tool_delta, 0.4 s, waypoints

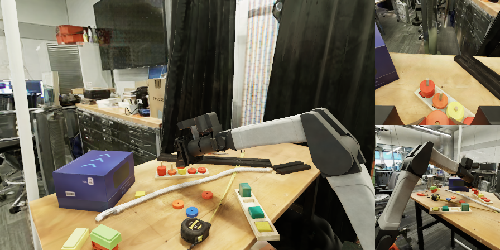R -30 316 708, -66 39 64, 69 -1 72, 32. Camera 393, -1 23 97, 100 2 0

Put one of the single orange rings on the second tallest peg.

R506505514501500500488
